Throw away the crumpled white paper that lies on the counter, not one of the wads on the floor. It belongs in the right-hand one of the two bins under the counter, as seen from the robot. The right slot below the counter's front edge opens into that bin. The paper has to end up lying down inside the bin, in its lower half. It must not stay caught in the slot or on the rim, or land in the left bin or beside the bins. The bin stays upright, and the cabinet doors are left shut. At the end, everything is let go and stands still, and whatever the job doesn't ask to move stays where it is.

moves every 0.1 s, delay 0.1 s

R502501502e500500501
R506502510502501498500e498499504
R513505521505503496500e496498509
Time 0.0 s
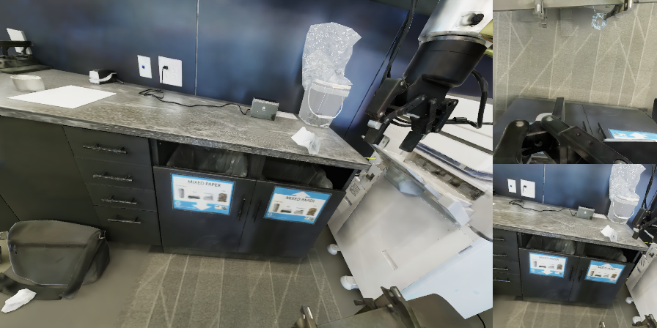C533 R575531320494599488401492485088e598433214

R522508535509504493500e494496515
R530511547512505490500e492495522
R535513557515506488500e491494528
R538513565517506488500e490494534
R539513571519505488500e490495540
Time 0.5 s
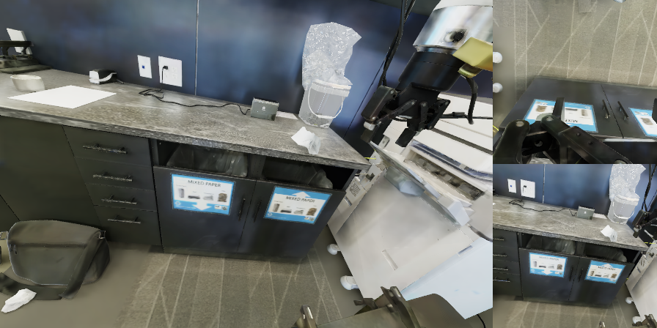C533 R585534336504600505401504490088e596431220

R539512575520504488500e490496544
R536511578521502489500e491497549
R530510578522500490500e493499552
R523511577522498493500e495501555
R514512573522495495500e497503556
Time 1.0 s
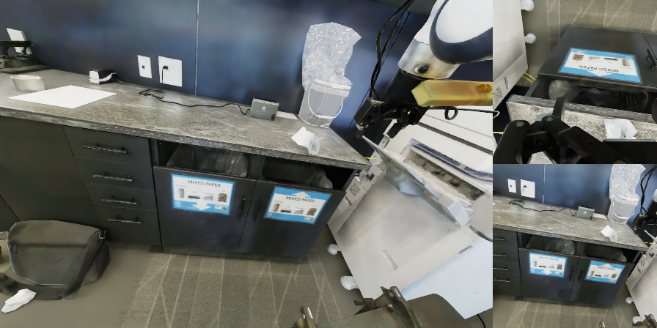C533 R598538363516593533402519495088e594431234

R506514567521493498500e500506556
R498516560519491502500e503508556
R490517551518490505500e506511554
R485518543516489507500e508513552
R481518534514488509500e510514549
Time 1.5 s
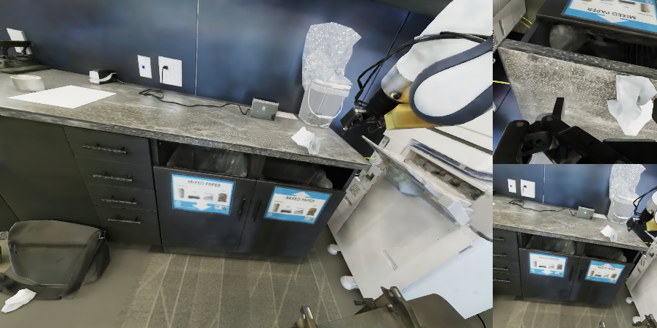C533 R597544382509582557403520488088e595433251

R479518526512488511500e512515545
R476516519511488513500e513516541
R475514512509488513500e513516537
R476512507507489513500e512515532
R479509504505491512500e511513526
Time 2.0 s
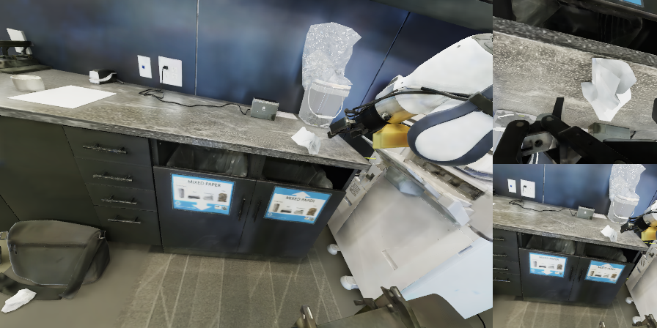C533 R590550386490574566403509476088e598437264

R484505504504493510500e510511521
R489502505503495507500e507508515
R493499505502497504500e505505509
R495497506502499503500
R496496506
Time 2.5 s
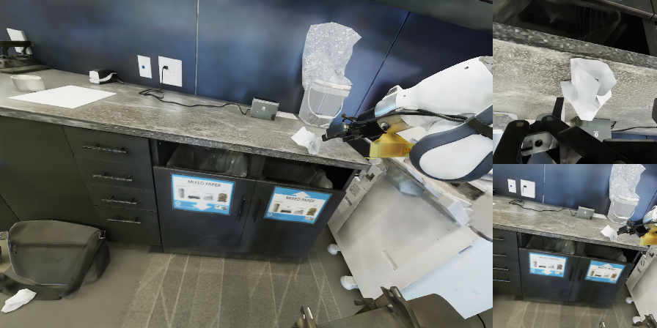C533 R586553386479571568405501469088e601440270

R497496505
R498496505
R499497505
R500498504
R500500502
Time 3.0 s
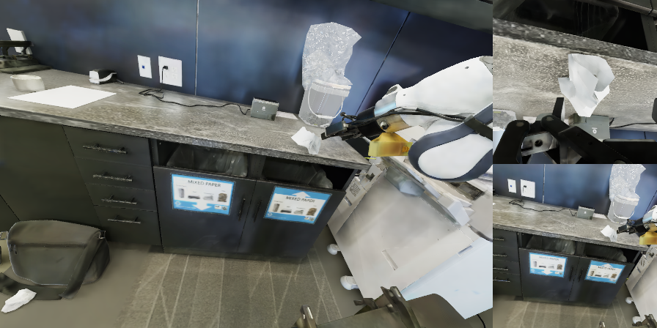C533 R585552387478569568405500469088e601440270

hold
hold
hold
hold
hold
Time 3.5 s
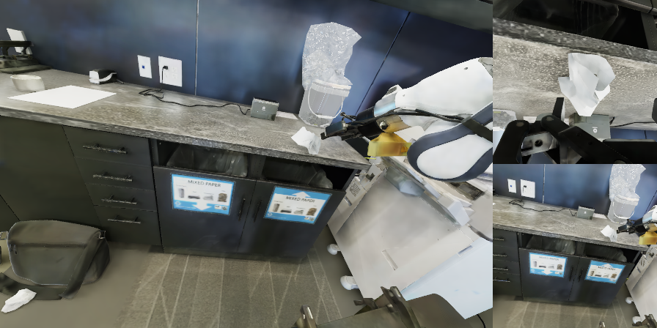C533 R585552387477569568405500469088e601441271

R499509508503499500500
R497519517507499501500
R494531524508498501500
R491539525506498500500
R493534522504498499500
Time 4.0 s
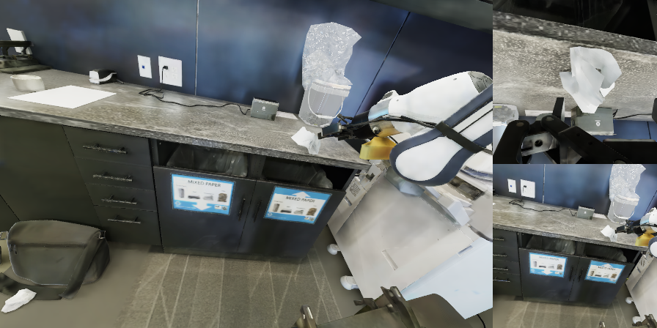C533 R583557392476564573405498470088e601445278

R495527524503498498500
R497519523503498498500
R498515521503498498500
R498513519502499497500
R499510513502499497500
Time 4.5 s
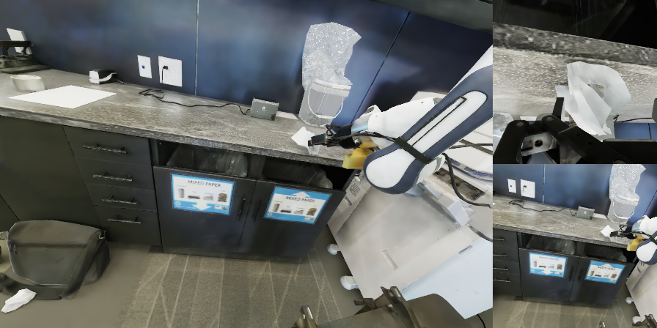C533 R582565399475562574405498470088e600453288

R498508511501499497500
R498506509501498497500
R499506509501498497500
R499506509501499497500
R499507509
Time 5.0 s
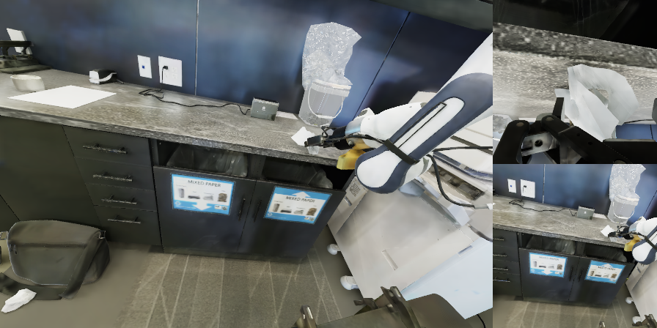C533 R581568403475562575405498470088e599456292

R498507509
R499506507501498497500
R500504504500498497500
R501502503
hold
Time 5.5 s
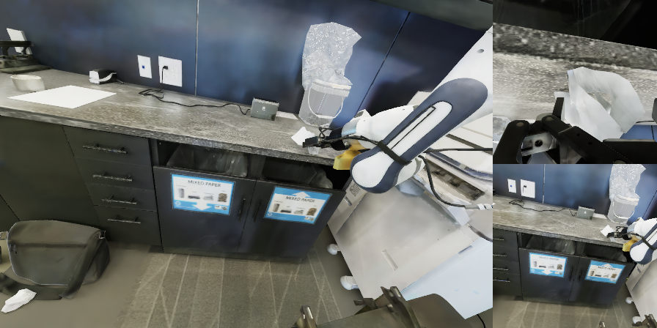C533 R580570405475562575405498470088e599458293

hold
hold
R501502499
R500502499
R500502499
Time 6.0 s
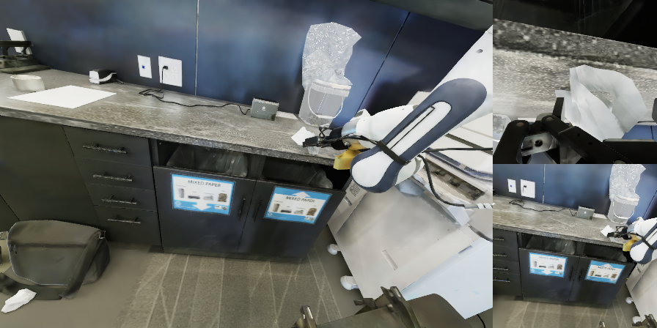C533 R580569405475562575405500469088e599458293

hold
hold
hold
hold
hold
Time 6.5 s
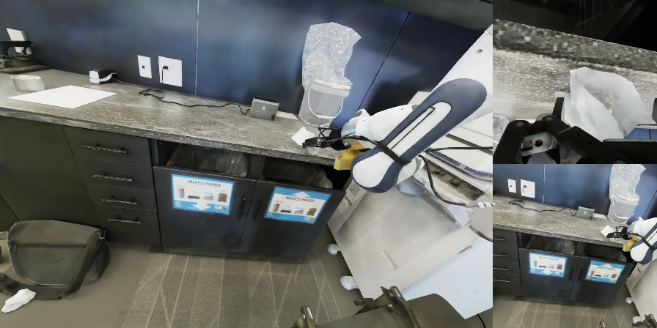C533 R580570405476562574405501468088e598458293

hold
R500499500500501501460
R500500500500501501460
R499500500500501501460
R499500500500501501460
R499500501500501501460
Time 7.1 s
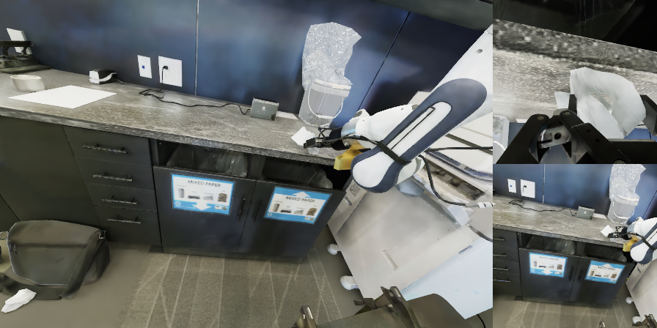C533 R580570405475562574405501468060e598458293

R500500501500501501460
R500500501500501501460
R500501501500501501460
R500491499500500500460
R501480497499499500490
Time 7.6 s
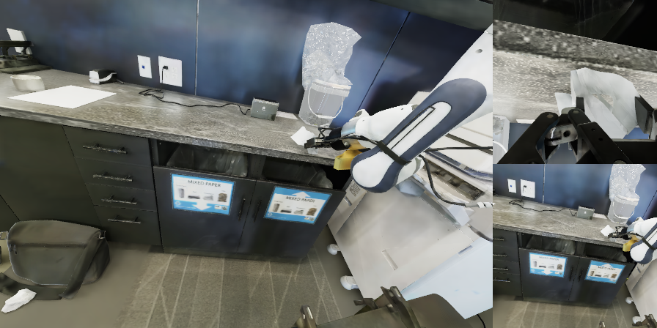C533 R580570405475562574405500468052e598457293

R501471498498499499490
R503464498497499498490
R504469498498500498490
R504478496
R501489494
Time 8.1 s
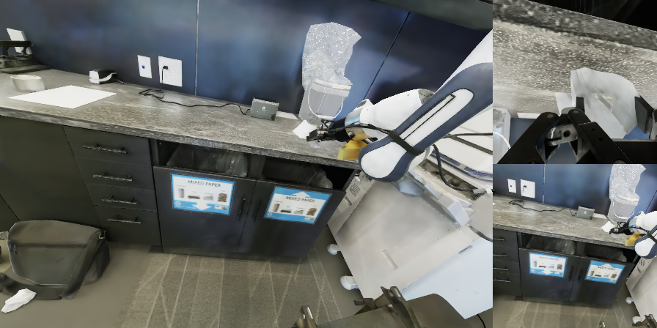C533 R581561407476563574405501469052e599454289

R499496492
R499498492
R500498492
R501497493
R501497494
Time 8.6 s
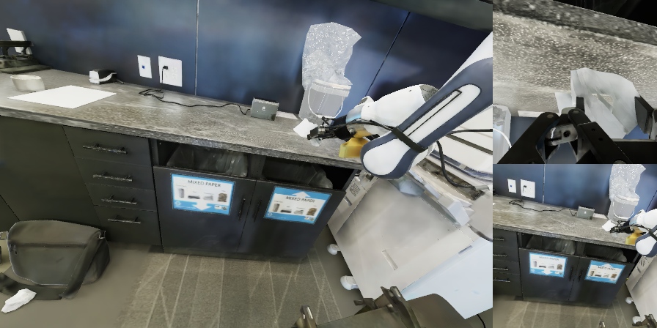C533 R580561406476564573405501468052e600453288

R501497496
R500498498
hold
hold
hold
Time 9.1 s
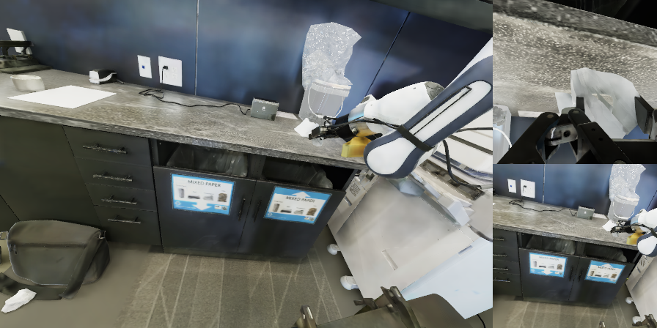C533 R581560405476564573405501468052e600451286

hold
R501498486
R501496471499501500490
R502494469
R504491462501503500490
R505490457501504500490
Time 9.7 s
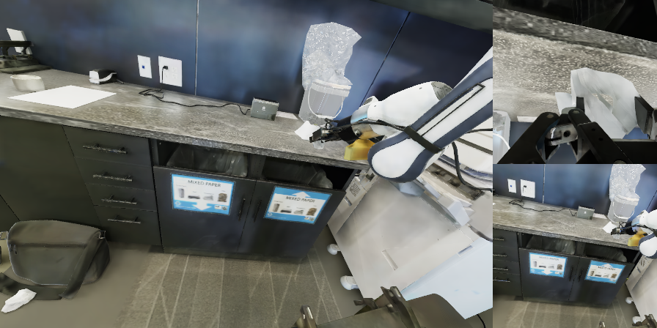C533 R581560397476566571405499469052e599448283

R505491453501505499490
R505497450501506498490
R507502450501508498490
R507507451501509498490
R508518459501509498490
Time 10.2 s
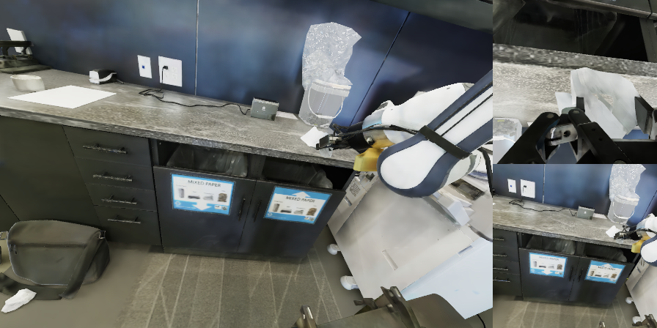C533 R581561382481567572403498476052e596443276

R510527467501509497490
R511533475502509497490
R512541486503508496490
R512547495503507496490
R512552501504507496490
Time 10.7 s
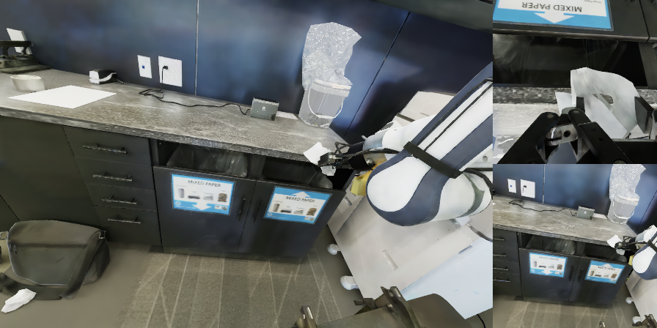C533 R582571369489569572401497487052e591445278

R512554509505506496490
R510554516505505496490
R508553520506504496490
R507551526506504496490
R505550530506504496490
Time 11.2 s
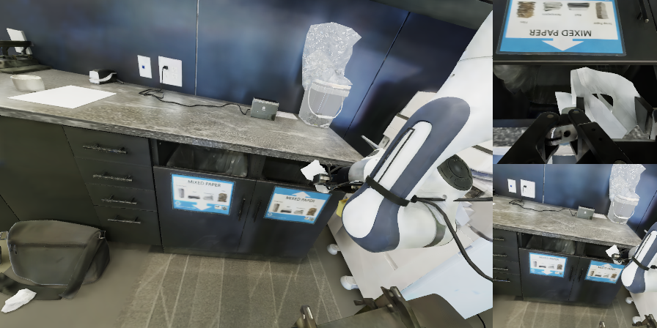C533 R585590369494569572400498495052e586460295

R504543530506503497490
R503538537506502497490
R503534542506502497490
R504525537506502497490
R503520541507502498490
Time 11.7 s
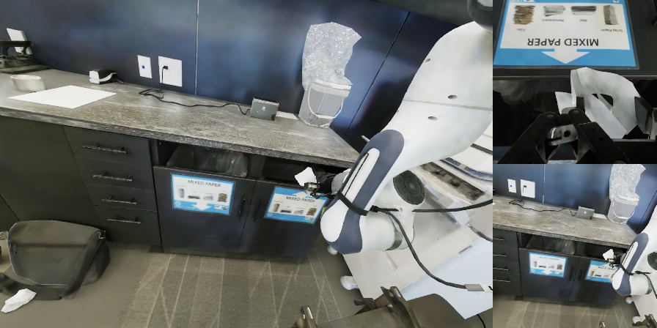C533 R585603379496567574400499496052e584474304

R502516545507501498490
R503514551508501498490
R503514555509501498490
R504515556511502498490
R505517556513502498490
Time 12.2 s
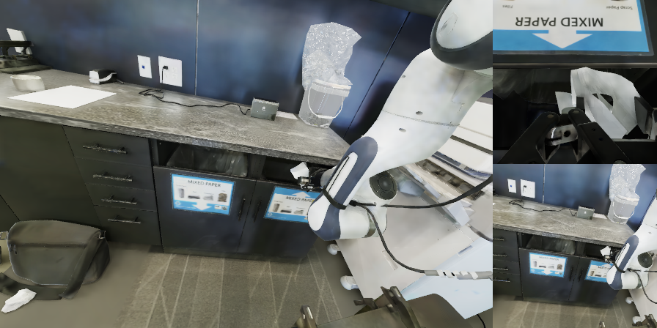C533 R584605394496561579400498496052e583483308

R505518556515502498490
R505519556517501498490
R505519556519501498490
R505519554520501498490
R505516540517501498490
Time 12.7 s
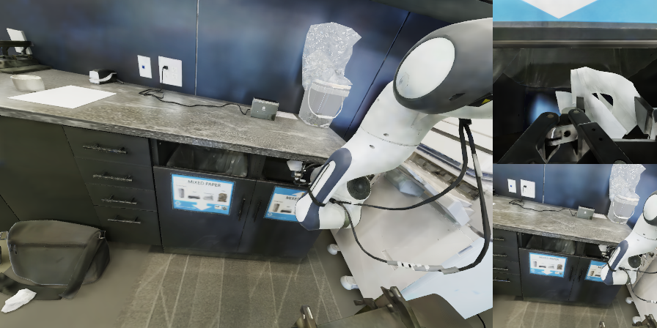C533 R583608411496551586400499496052e583496312

R504515536515501498490
R504513533514501498490
R504511532513501498490
R504509525512501498490
R504510521510501498490
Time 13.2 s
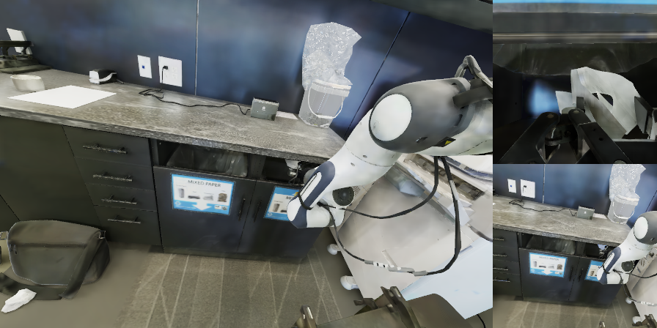C533 R584612424496540592400498496052e584513314

R503509518509501498490
R503509516508501497490
R503508514507502497490
R503509512506502497490
R503510511505501497490
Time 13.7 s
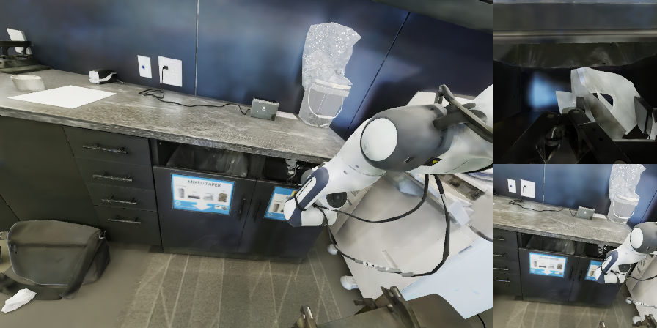C533 R584613429496535594400498497052e585521313

R502510511505501497490
R503509509505501497490
R504509506504501497490
R504508503504501497490
R504508501503501497490
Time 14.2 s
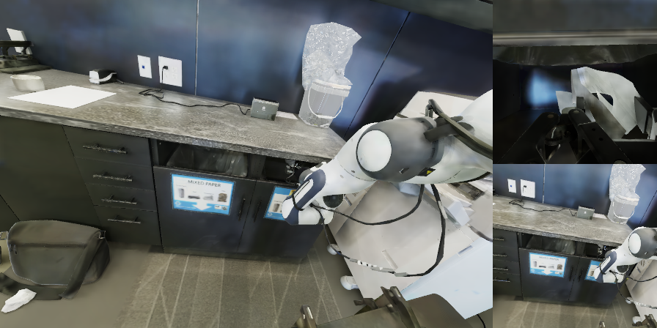C533 R583614432496533594400498497051e585525313

R503507500503501496490
R503507499503501496490
R502506499502501497490
R500504499502500497490
hold
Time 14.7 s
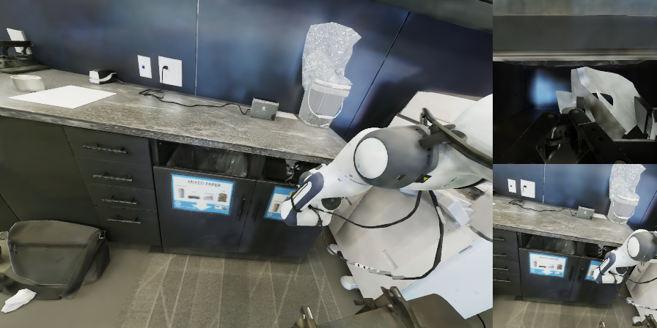C533 R585616432498532595400500498051e585528312

R498497500
R499496500
R500497499
R501498499
R501499499
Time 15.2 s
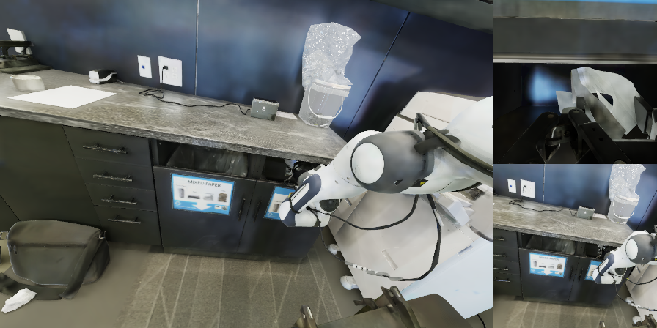C533 R584615432498530595400501498051e584529312

hold
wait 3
R500500498499500501537
R500500498499500501537
R500500498499500501537
R500500498499500501530
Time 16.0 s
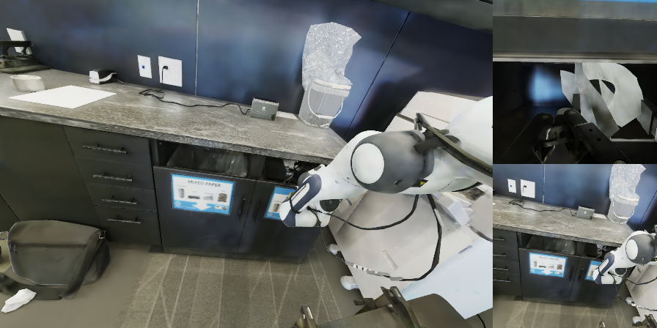C533 R584615432498530595400501498063e584529312

R500499498499500501520
R500498498500500501510
R500498499
hold
hold
